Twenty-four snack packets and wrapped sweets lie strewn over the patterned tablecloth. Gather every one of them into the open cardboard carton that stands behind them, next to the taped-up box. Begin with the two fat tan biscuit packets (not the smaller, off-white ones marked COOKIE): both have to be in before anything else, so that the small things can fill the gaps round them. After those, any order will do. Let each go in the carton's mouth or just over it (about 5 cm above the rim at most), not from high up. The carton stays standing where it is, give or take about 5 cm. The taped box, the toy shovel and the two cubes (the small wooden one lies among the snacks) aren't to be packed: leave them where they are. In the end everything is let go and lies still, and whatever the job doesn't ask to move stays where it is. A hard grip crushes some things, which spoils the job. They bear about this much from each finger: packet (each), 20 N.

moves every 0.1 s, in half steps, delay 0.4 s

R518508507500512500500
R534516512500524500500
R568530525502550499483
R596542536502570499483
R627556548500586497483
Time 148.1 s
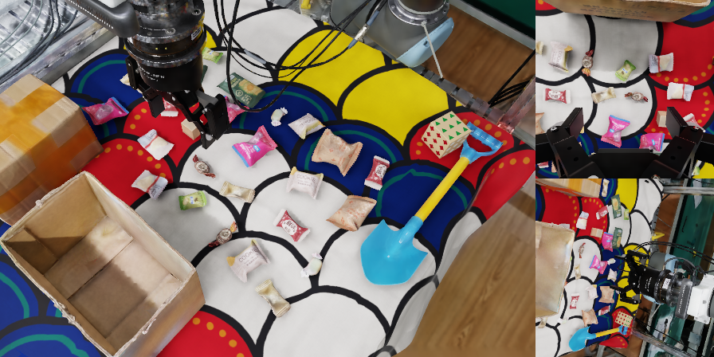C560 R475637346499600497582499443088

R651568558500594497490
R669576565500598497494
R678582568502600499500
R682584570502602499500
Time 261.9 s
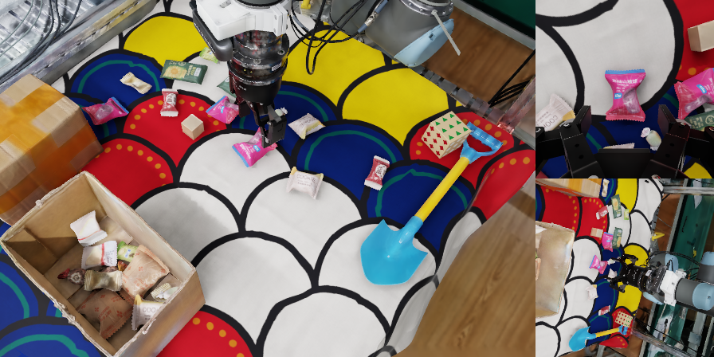C560 R501671371500600499554500416074

R500560500
R500544500
R500528500502502499481
R500518500502502499481
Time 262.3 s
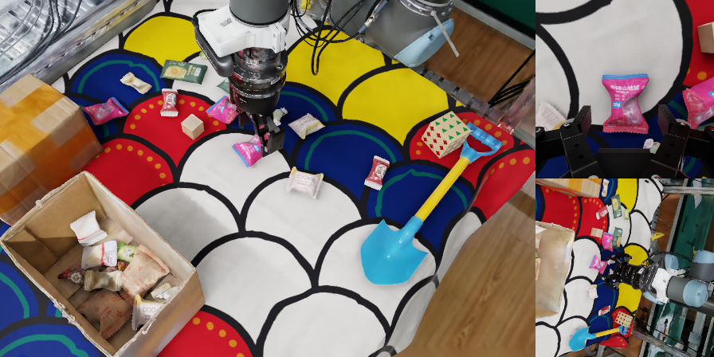C560 R501681371500600499554499416074

R501510502502500499475
R501506502502500499475
R501504502500500500486
R500502500500500500494
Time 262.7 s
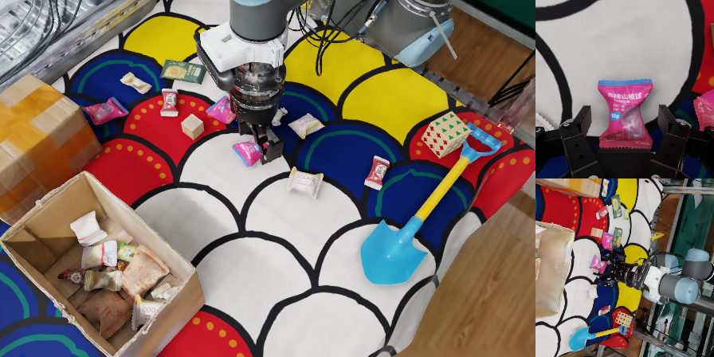C560 R501685371500600500554500416074

R500490500
R499476498
R499444498
R496414495
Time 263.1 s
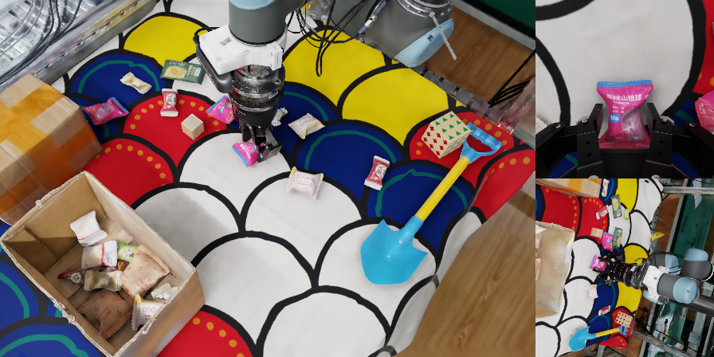C560 R501686371500600500553500415048

R495386494
R495366494
R495372494
R496382495
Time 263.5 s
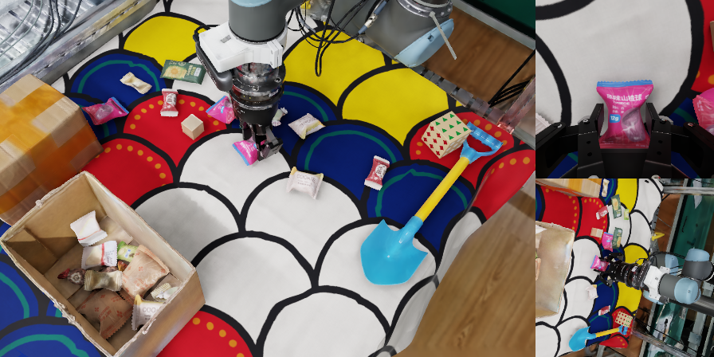C560 R501682371501600500553500415048

R498416497
R499444498
R499468498
R499482498
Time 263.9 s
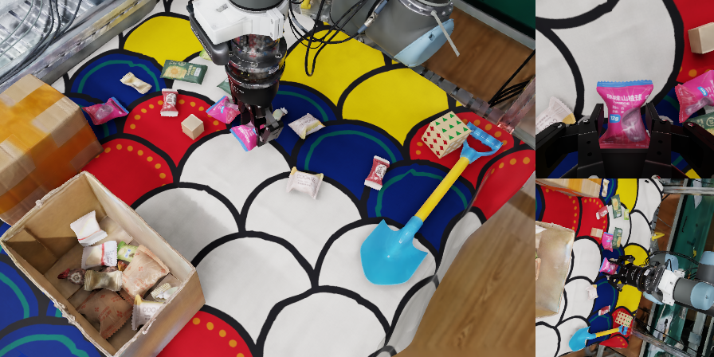C560 R500668371501600500553500416048

R499488498
R499492498
R499494498
hold
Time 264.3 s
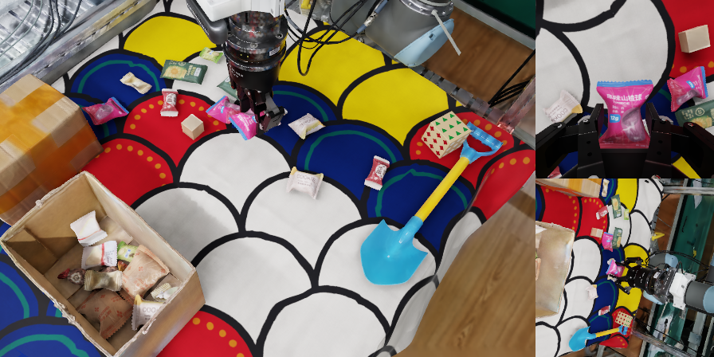C560 R500662370501600500553500415048

hold
hold
hold
hold
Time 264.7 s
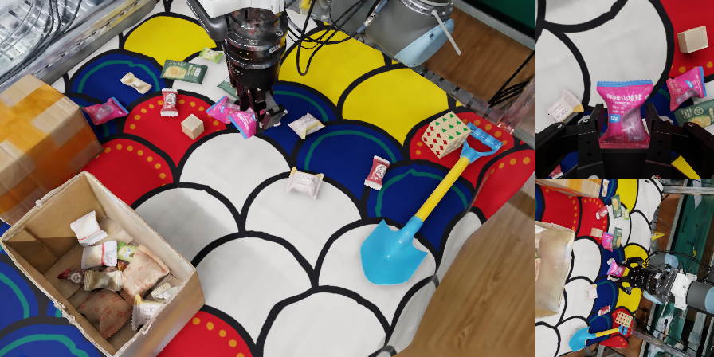C560 R500661370500600500553500415048

R499476498498500501500
R498450497
R489408485495500504500
R481372474494500505500
R453360440494500505500
R428358409494500505500
R402390373494500505500
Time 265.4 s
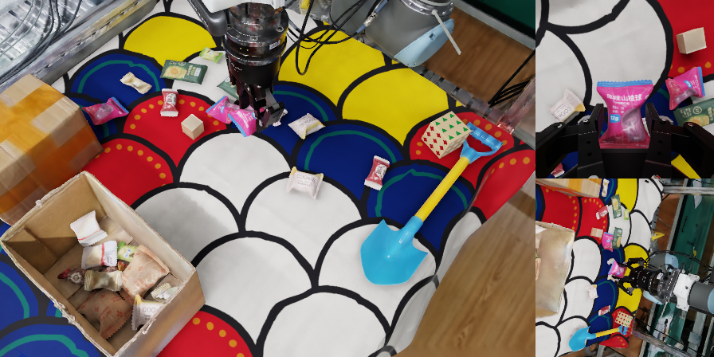C560 R499657370500600499553499415048

R380420347494500505500
R367450329494500505500
R360472320494500505500
R357484315494500505500
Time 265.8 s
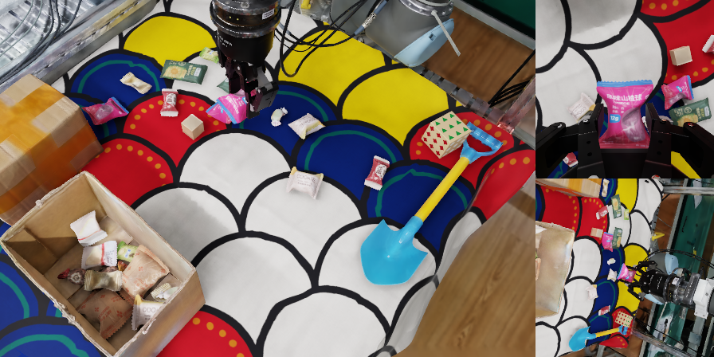C560 R493640362498600496553498415048

R354492312494500505500
R354504312494500505500
R354516312494500505500
R372540336494500505500
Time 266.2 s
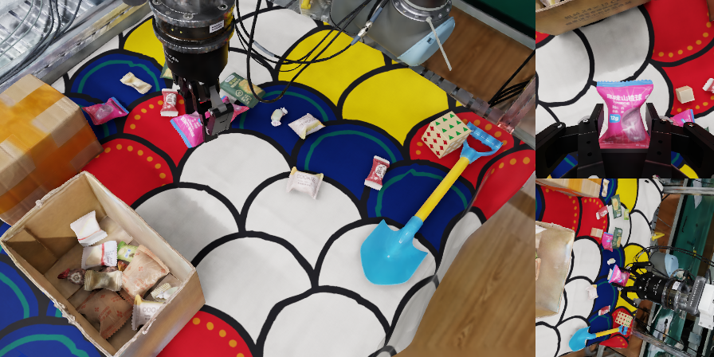C560 R477634342496600493553497416048

R392560359494500505500
R420564395495500504500
R443564425495500504500
R466552453497500502525
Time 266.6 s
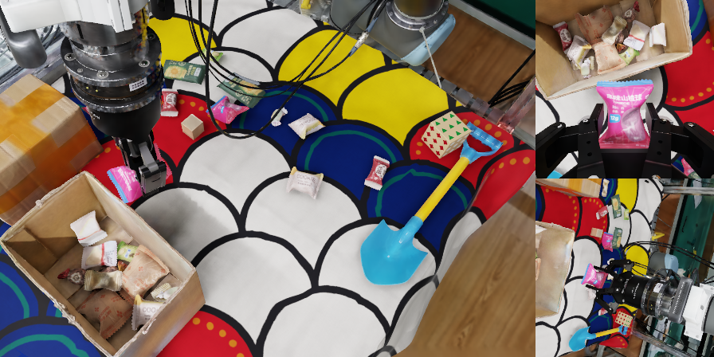C560 R459634319493599491553496416048

R480542473498500501525
R491530484498500501525
R497522492500500500525
R499516496500498500514
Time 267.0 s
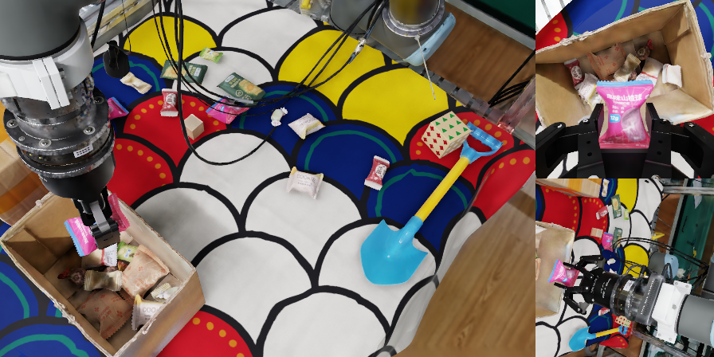C560 R450641307492599488554495416048

R500512497
R502508499
R502508499
R502506499
